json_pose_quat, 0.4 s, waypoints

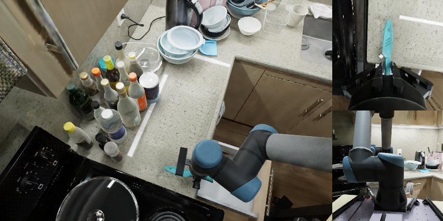R 551 237 52, -1 -1 -100, 61 -79 0, 20. Camera 495 427 901, 36 -29 -88, -64 -76 -1
{"arm": {"position": [0.551, 0.237, 0.052], "rotation": [0.002, 0.947, 0.322, -0.007], "gripper": 0.020}}

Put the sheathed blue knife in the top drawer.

{"arm": {"position": [0.417, 0.132, 0.039], "rotation": [0.003, 0.947, 0.322, -0.003], "gripper": 0.000}}
